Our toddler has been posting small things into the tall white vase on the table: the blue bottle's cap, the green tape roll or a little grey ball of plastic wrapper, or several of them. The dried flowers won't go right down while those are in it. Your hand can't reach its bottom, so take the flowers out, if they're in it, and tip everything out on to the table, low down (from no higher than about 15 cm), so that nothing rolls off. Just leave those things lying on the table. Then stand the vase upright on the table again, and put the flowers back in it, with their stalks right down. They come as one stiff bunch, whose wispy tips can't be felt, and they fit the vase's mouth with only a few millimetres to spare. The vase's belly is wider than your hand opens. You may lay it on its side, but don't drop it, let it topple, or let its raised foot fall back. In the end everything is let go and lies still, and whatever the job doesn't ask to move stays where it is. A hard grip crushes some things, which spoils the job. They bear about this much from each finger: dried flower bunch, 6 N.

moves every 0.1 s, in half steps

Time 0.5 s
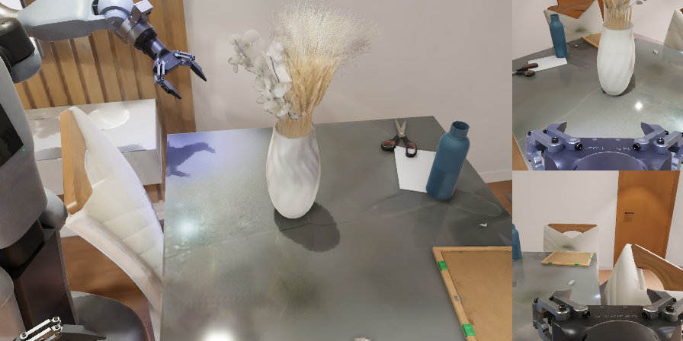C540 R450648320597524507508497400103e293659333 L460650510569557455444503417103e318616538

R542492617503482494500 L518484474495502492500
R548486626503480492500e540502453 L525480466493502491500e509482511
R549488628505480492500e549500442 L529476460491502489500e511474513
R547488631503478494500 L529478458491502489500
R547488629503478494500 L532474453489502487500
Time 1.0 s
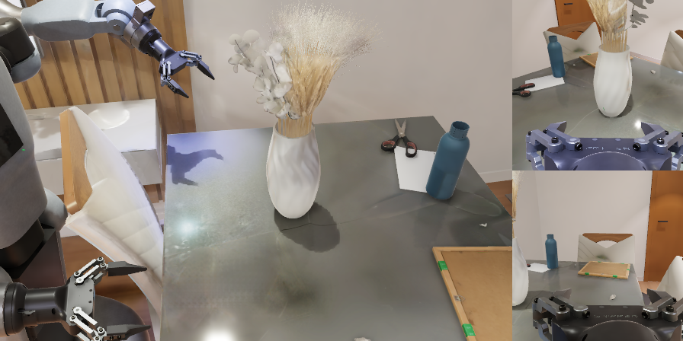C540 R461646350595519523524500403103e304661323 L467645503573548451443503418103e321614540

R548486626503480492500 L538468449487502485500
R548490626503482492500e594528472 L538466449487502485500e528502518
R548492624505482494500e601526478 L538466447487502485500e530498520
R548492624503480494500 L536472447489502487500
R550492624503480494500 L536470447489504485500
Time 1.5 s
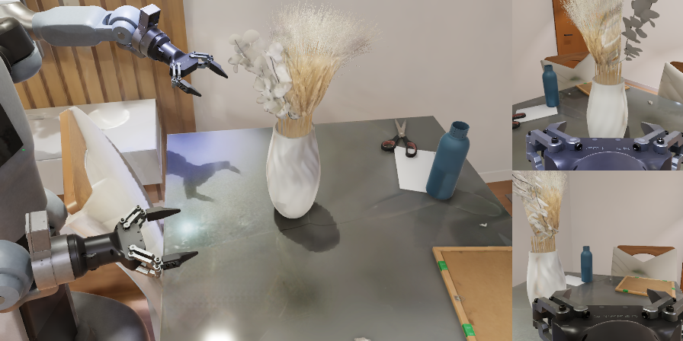C540 R474643385591511541541501409103e330670320 L478636489578530446443501418103e329617545

R550492624503480494500 L538466447487504485500
R550492622503482494500 L540474451489502489500
R550494622503482494500e605518528 L542478450491502489500
R550494624503480494500e605512530 L540488455493502493500
R550494622503480494500 L539496463496500496500
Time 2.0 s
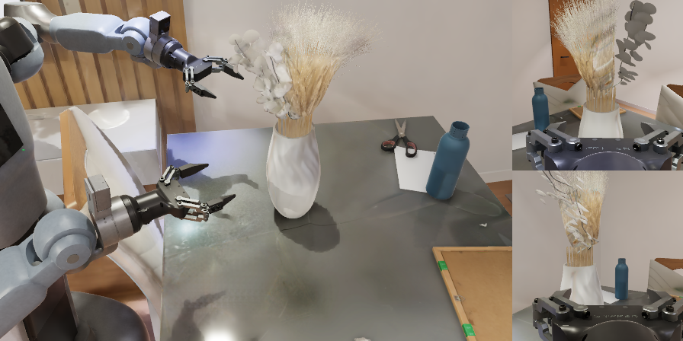C540 R486640416583504556556501417103e356676328 L488630478580519443442500419103e341619550

R556498618503484494500 L536502473
R561502611502486494500 L530504475
R561510589500492498500e587490535 L525504482
R562512565e578484524 L519504484
R545512538 L513504491
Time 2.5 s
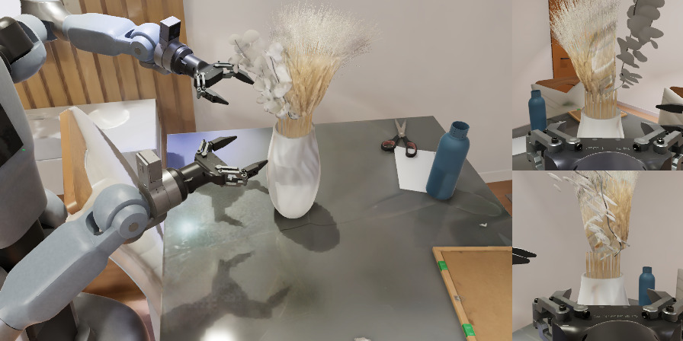C540 R500641438578500562562500422103e376676339 L495631473580518443442500419103e351617553

R530508526 L509502493
R515506511 L506500498
R504500506e511492489
Re507492485
hold
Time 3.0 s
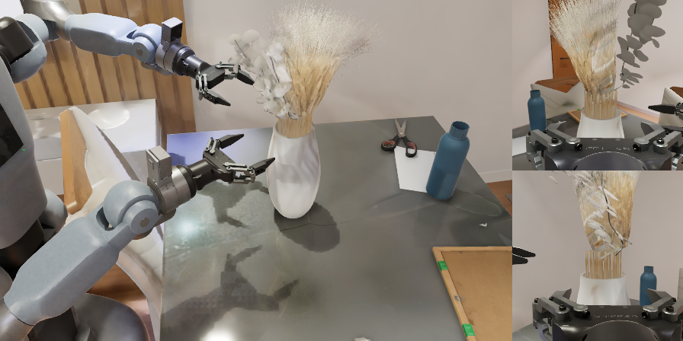C540 R503641440578501562562500422103e380675339 L495632472580518443442500419103e353617553

hold
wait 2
L510498495500500498500
L517498489
L540496471
L559494459498502500500
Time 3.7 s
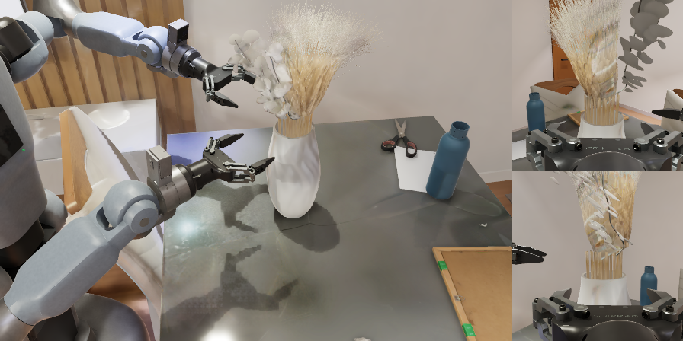C540 R503641441578501562562500422103e380675339 L501631468580517443442500419103e361614555

L566494452
L569498458
L563500459
L559504461
L557508463
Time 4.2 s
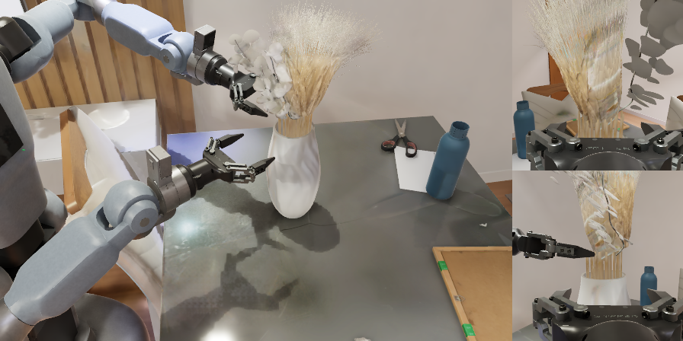C540 R503641441578501562562500422103e380675339 L517630456580516442441500419103e385603555

L557508461
L544508472
L529508484
L514506497
L504504500
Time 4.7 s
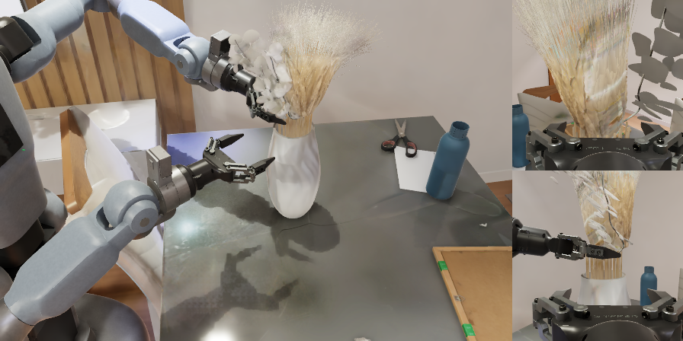C540 R503641441578501562562500422103e380675339 L525630451580516442441500419103e398596552

hold
hold
hold
L500502500500500500468
L500502500500500498468
L500500500500500498476
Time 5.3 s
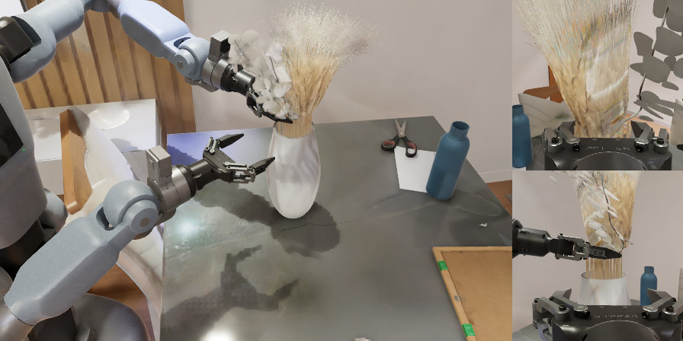C540 R503641441578501562562500422103e380675339 L525630451580516442441500419076e398596552

L500502500500500500494
hold
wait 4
L500490500
L500480500
L500454500
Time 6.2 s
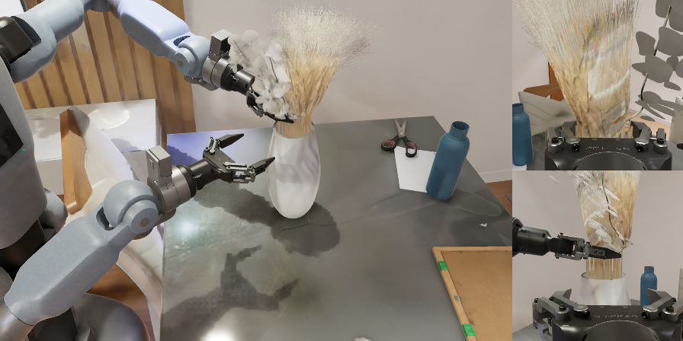C540 R503641441578501562562500422103e380675339 L525631451580517442441500419073e398596552

L500430500
L500398498
L498384498
L498360498
L498352498
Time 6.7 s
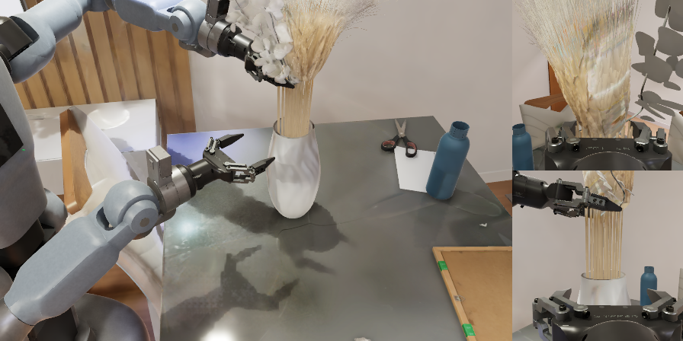C540 R503641441578501562562500422103e380675339 L525610451579519442441500419073e395596553

L500350500
L500352500
L500374502
L500390502
L502428504
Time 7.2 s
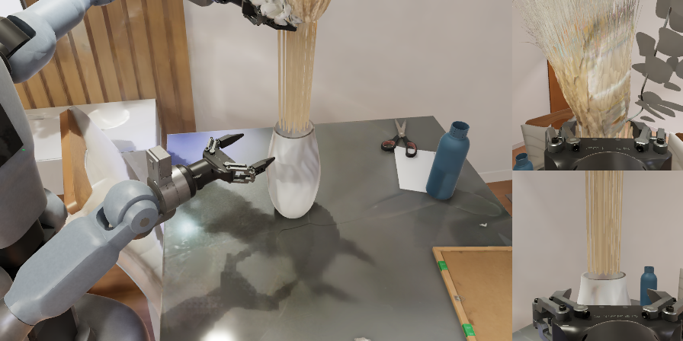C540 R503641441578501562562500422103e380675339 L525579451580517442441500419073e398591552

L502446504
L500474504
L500482502
L498488500
L498488500
L498488500
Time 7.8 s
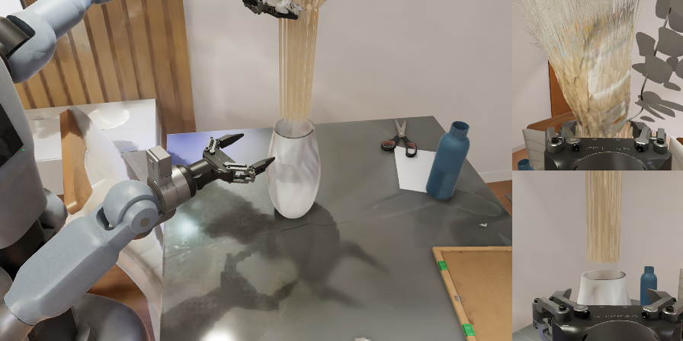C540 R503641441578501562562500422103e380675339 L525575451580517442441500419073e399590551

L498488500
L498490500
L500494500
hold
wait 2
L509498507
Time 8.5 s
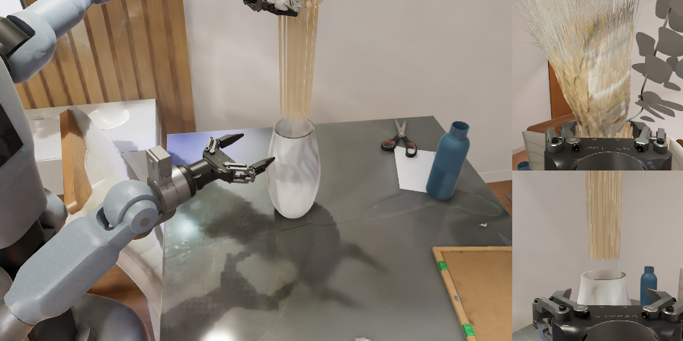C540 R503641441578501562562500422103e380675339 L525574451580516442441500419073e399590551

L517498517500498500500
Re508488481 L541502539500492500500
Re512484475 L557504556500490500500
R509500507500498498500 L581506580500486502500
R516502519 L596506594500484502500
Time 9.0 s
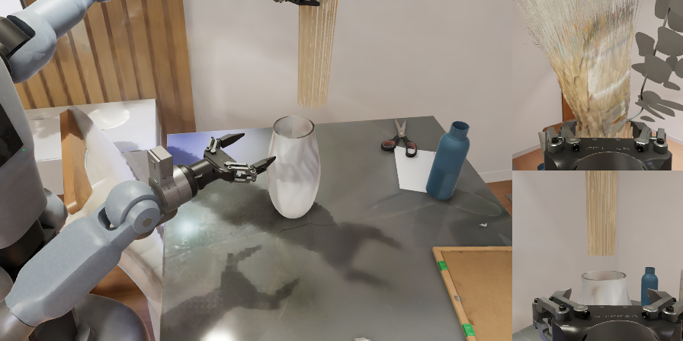C540 R504641442578500563563500422103e383673338 L538573463584516448447500415073e401589550

R537506537 L601520600500484502500
R553504554 L597538600500482502500
R561504557e571468528 L572586576500486502500
R562506549e570462520 L550620550502492502500
R562506543 L535648537502494504500
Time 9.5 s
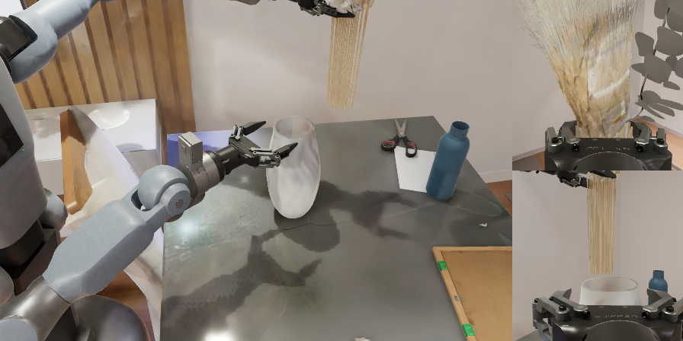C540 R517642454578500563563500422103e396668346 L556589481589515457456501410073e406588548

R560506543 L531644538500494504500
R549510534 L529644536500494504500
R538516523e542464503 L531644536502494504500
R523522510e533468483 L529638530
R512524503 L524632526502496502500
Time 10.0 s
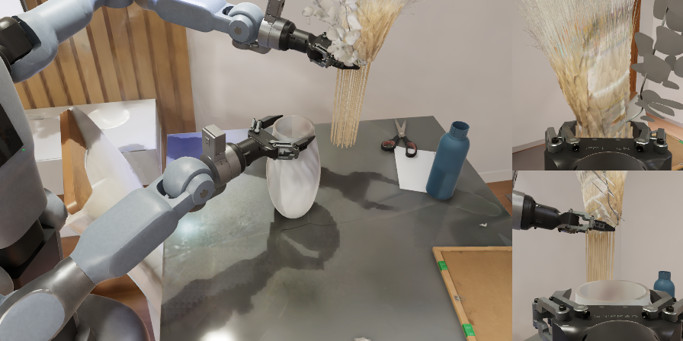C540 R526643461578499563563500422103e405662350 L563621488590515460460501408073e410592547

R506520498 L516620521
R502512500 L507612511
R500504500e518476476 L500584506
Re522472472 L498568504
R500506496 L500546502
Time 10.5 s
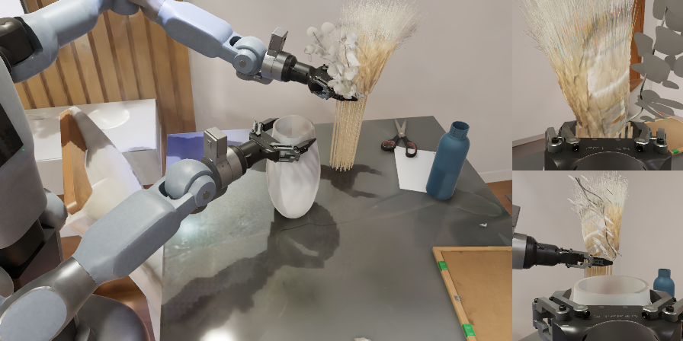C540 R526645462578500563563500422103e407659348 L565641490591516462461501408073e416594544

R502504496 L500538500
R502504498 L498522502
R500504498e511484485 L498514502
Re511484485 L498506500
L498506500
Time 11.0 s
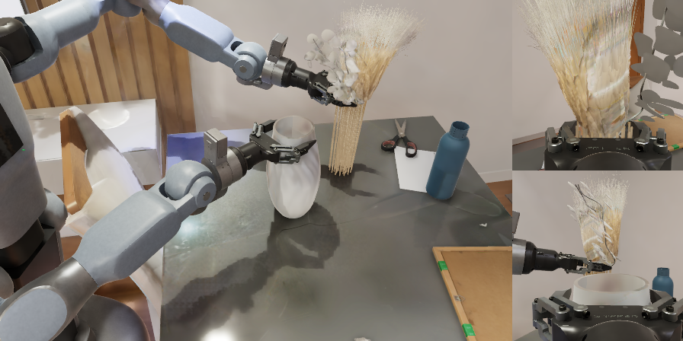C540 R526646461578500563563500422103e408658346 L565644490591516462461501408073e417595543

L498506500
L498506500
L498506500
L498504500
L500504500
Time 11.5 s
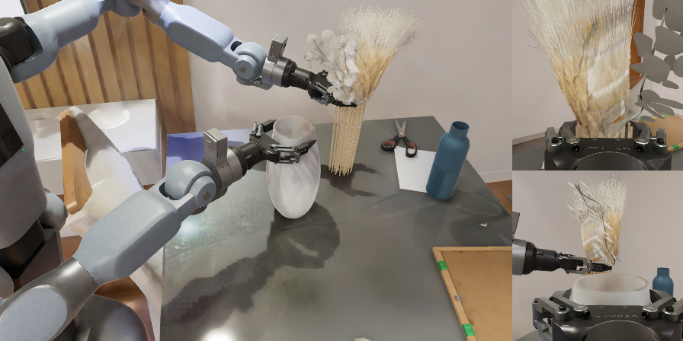C540 R526646461578500563563500422103e408657346 L565644490591516462461501408073e417595543

L500504500
L500504500
L500504500
L500504500
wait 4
R500500500500498500477 L500500500500500500530
R500500500500498500477 L500496500500500500530
R502500500500500500482 L502492500500500500522
R502500498500500500483e507490493 L502488500500500498506
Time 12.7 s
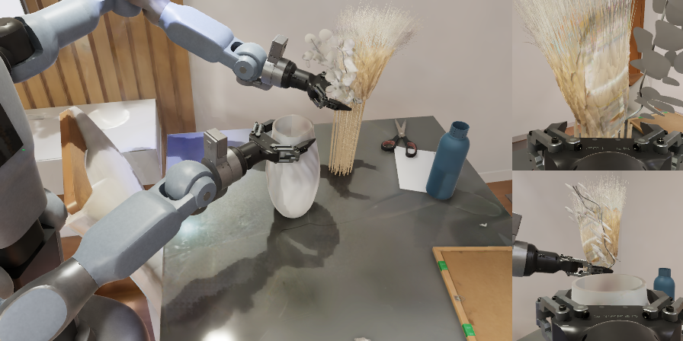C540 R526646461577500563563500423098e409657346 L565646490591517462461501408102e416595543

R502500498500500500483e509486489 L492488505
L483490509
L462490521
L444490527
Re513480487 L417492537
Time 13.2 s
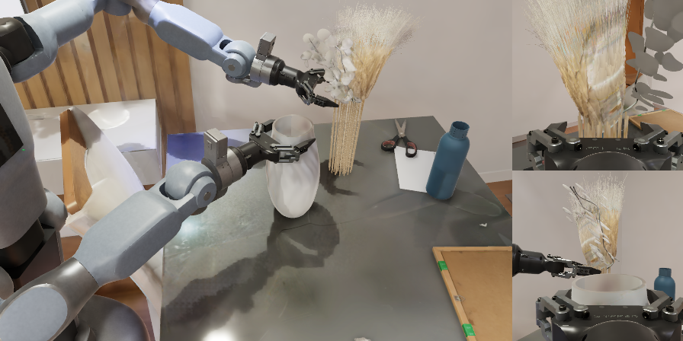C540 R526646461577500563563500423098e409656345 L558645494591517462461501408102e409596547

Re515476485 L397492539
L384502534498504500500
L381512520500510500500
L393542489502520502500
L407566465502528506500
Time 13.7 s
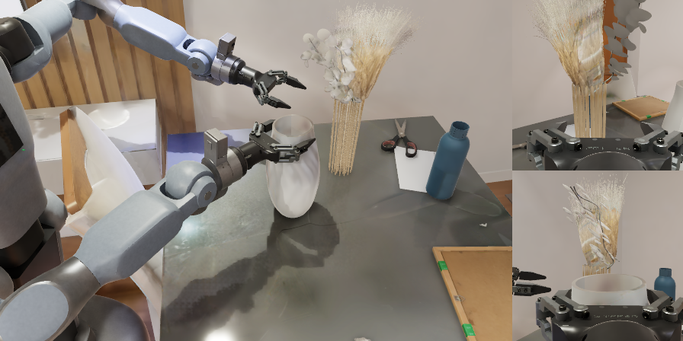C540 R526646462577500564564500423098e411653343 L530651501588518455454502411102e382602556

Re513478487 L412582453505534508500
Re515476487 L413586463504532506500
L415588467504530506500
L413590465505530508500
L430588456505528508500
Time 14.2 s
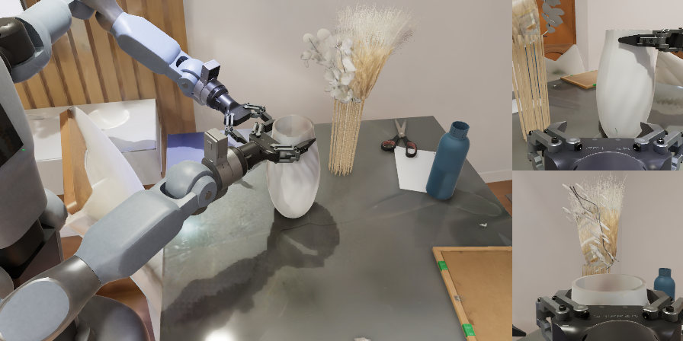C540 R526646461577500563563500423098e413650342 L505675487567526431428500431102e384601555

L448592450506526505500
Re511482491 L490576449504516502500
Re511480491 L525562458
L530538469
L519526482
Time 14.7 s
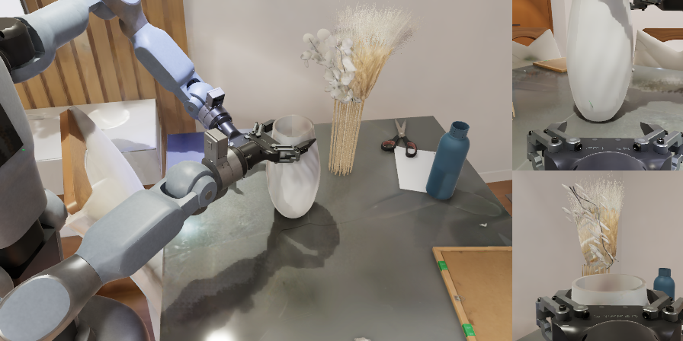C540 R526646461577500563563500423098e414648341 L503691476559529425421500438102e402600551

L510510497
L506500500
L504494504
L504494502
L504494502
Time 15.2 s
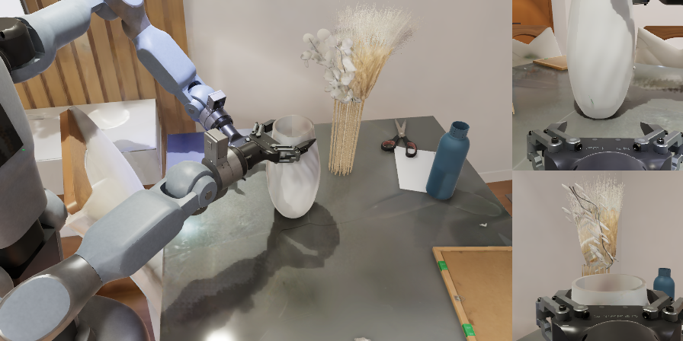C540 R526646461577500563563500423098e414648341 L504693475559530425422500438102e405600550

L504494502
L504494502
L504494502
L504496500
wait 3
L507504491
L515510483
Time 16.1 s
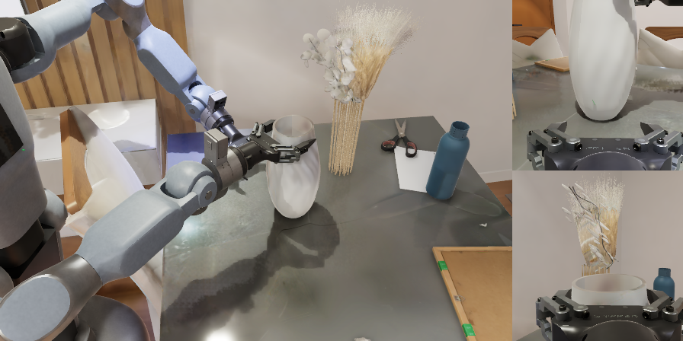C540 R526646461577500563563500423098e414648341 L505692475560529425422501438102e405600549

L533522457
L547532442
L552528429
L553524435
L549516442
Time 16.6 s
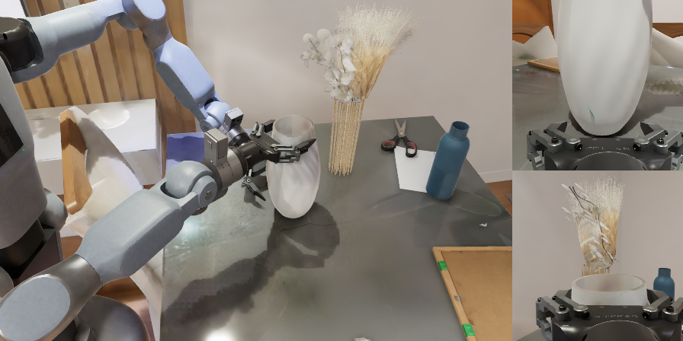C540 R526646461577500563563500423098e414648341 L518698459560529425422501438102e422604539

L544510444
L533506461
L522504472
L509504489
L502502496
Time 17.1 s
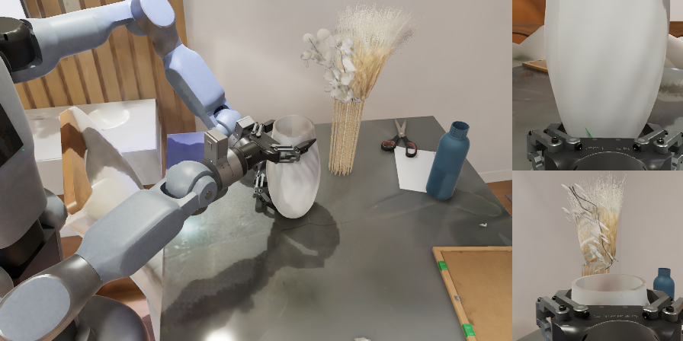C540 R526646461577500563563500423098e414648341 L524698452560529425422501438102e429606534

hold
hold
hold
L500502500500500502467
L500502498498500502467
L500500498498500500470
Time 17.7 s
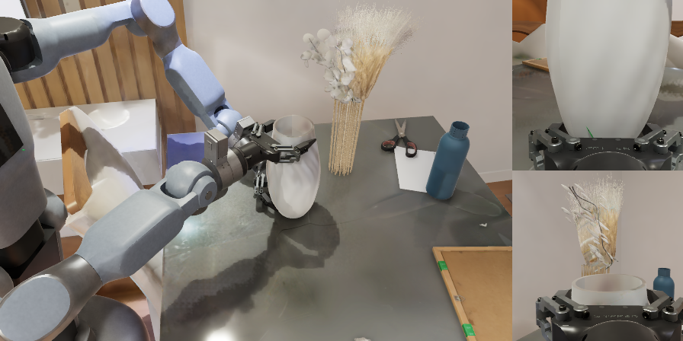C540 R526646461577500563563500423098e414648341 L524699452560529425422500438100e428606534

L500500498500500500470
L500500498500500500470
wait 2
R500490502 L498482500
R500478500 L496466500
R500474498513502511490 L481460518
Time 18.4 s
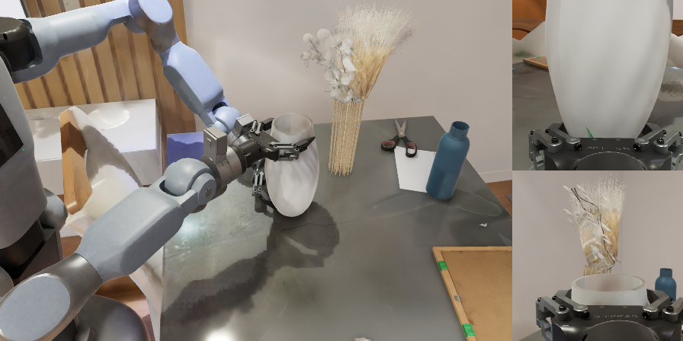C540 R526644462577501564564502423098e414648341 L523697453560531426422500437100e426604536

R503474490524502518490 L472462530
R503480486534502527490 L457464544
R505480482541502531490 L452458550
R506482475543502531490e484520499 L454454550
R506490471543500533490e482520495 L456456546
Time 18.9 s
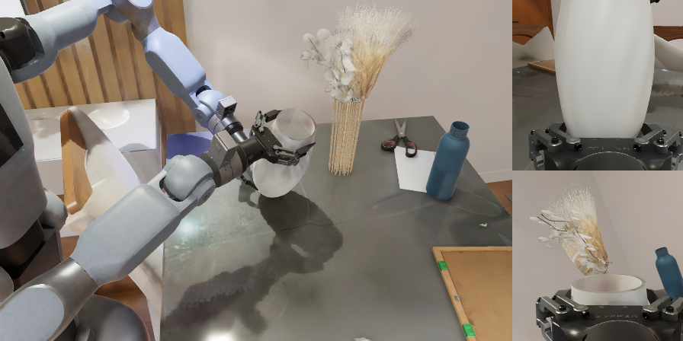C540 R526642458578502563557542429098e410653342 L510690465559531425422500438100e411600547

R507506465545500532490 L457464536
R509520463545502532490 L458474530
R511542461545502532490 L460488521
R513550461545502532490 L463492517
R515562459547502532490e470528502 L469496511
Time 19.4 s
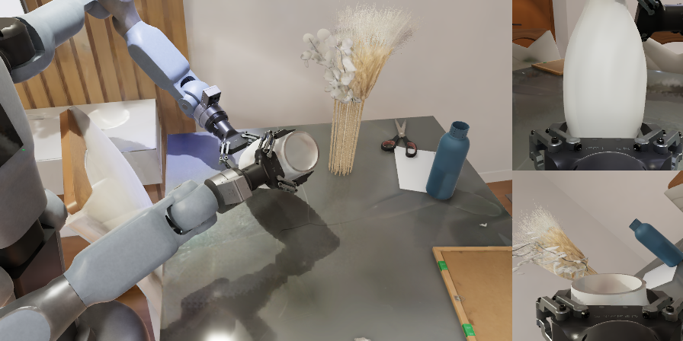C540 R528652450577502563539577450098e402662343 L501687472560530426422500437099e398600552

R515564461547502532490e472524502 L472496506
R513564461545502530490 L478494500
R513564463545502530490 L480490496
R513556467545502532490 L487478489
R515548469547502532490 L493466487
